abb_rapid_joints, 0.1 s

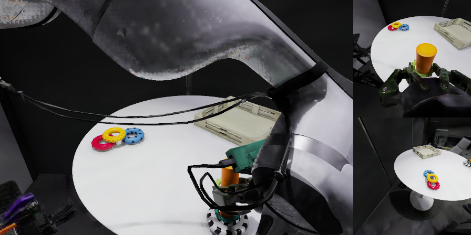R joints -35 47 -12 -89 55 94 40, 546 -279 127, 26 77 -58, 94 -34 -3, 66. Camera 187 -481 528, 61 63 -48, 72 -69 -1
MoveAbsJ [-35.4,47.2,-11.8,-88.9,55.0,94.4,39.8], vmax, fine, tool0;
g_MoveTo 65.8;

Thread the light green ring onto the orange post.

MoveAbsJ [-36.2,52.8,-11.0,-84.5,56.4,95.8,37.6], vmax, fine, tool0;
g_MoveTo 25.2;
